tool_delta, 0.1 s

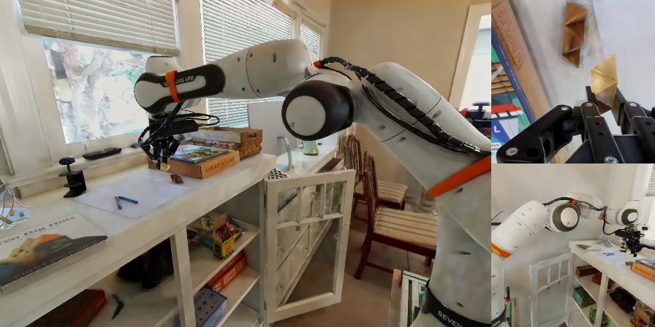R -298 232 790, -18 97 17, -69 0 -72, 20. Camera 294, -1 29 96, 100 2 0

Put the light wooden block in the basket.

R494462457500495501480
